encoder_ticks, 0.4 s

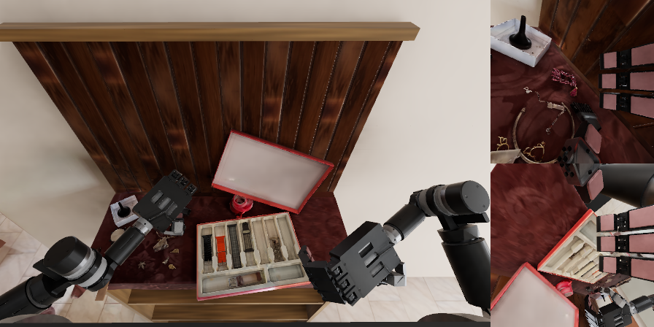R joints 126 -66 -106 -89 -56 -109 77, 327 -221 85, -54 17 -82, 20 98 7, 44, tips -24 92 161, -32 134 162, -35 158 140, -32 177 114. L joints 51 59 147 104 28 -27 139, 559 228 47, 24 -66 -71, -97 -23 -11, 48, tips -24 -98 157, -28 -147 162, -34 -169 138, -34 -186 110. Torso joints 154. Base. Camera 111 0 741, 69 0 -73, 0 -100 0
3487,1297,842,1033,1411,803,2925,44,-24,92,161,-32,134,162,-35,158,140,-32,177,114,2624,2720,3725,3230,2368,1740,3629,48,-24,-98,157,-28,-147,162,-34,-169,138,-34,-186,110,154,0,0,2048

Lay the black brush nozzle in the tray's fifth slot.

3487,1297,842,1033,1411,803,2925,44,-24,92,161,-32,133,161,-34,159,141,-32,178,114,2631,2724,3722,3212,2391,1757,3610,47,-24,-98,157,-28,-147,162,-34,-169,138,-34,-185,109,154,0,0,2048
